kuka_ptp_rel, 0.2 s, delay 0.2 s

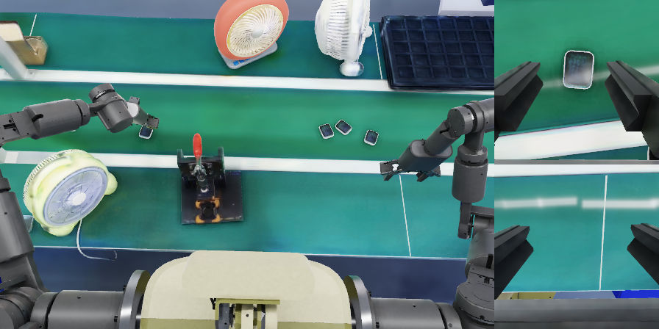R joints -50 60 87 -106 41 140 17, 401 -424 141, 2 -1 -100, -1 -100 1, 78. L joints -19 67 49 -84 -101 41 -46, 588 333 63, 29 -3 -96, -15 -99 -1, 56. Camera -31 9 1236, 39 0 -92, 2 -100 1

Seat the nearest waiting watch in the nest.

L: PTP_REL {A1 0.12, A2 -0.23, A3 0.32, A4 -0.67, A5 0.67, A6 -0.73, A7 -0.45}
L: GRIP(58.2)
